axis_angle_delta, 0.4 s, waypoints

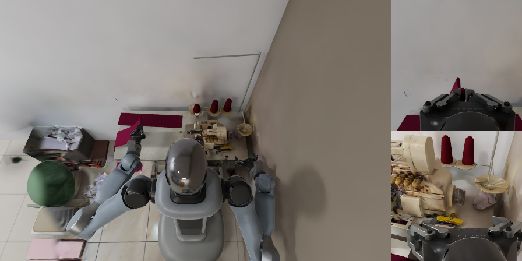R 304 -345 180, 80 18 -57, 24 -97 3, 103. L 478 317 281, 97 -1 -23, -2 -100 -6, 10. Camera -178 -21 1378, 48 -2 -88, -1 -100 1

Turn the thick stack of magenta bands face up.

left position: 1.3 -12.0 -10.9; rotation: -0.04 1.00 0.00 3.0; gripper: 0.0
